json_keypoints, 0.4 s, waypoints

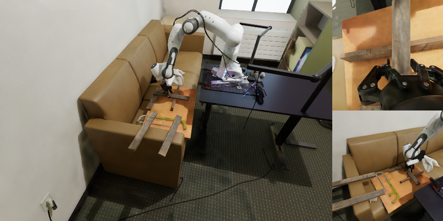R 452 55 100, -44 -5 -90, 13 98 -12, 62. Camera 151 1418 1197, 18 -71 -68, -97 -25 0
{"arm": {"points": [504.6, 61.5, 208.0, 446.9, 15.2, 105.1, 457.3, 95.5, 95.4]}}

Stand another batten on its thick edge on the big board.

{"arm": {"points": [510.0, 94.4, 237.5, 449.1, 29.0, 147.8, 459.3, 105.2, 122.0]}}
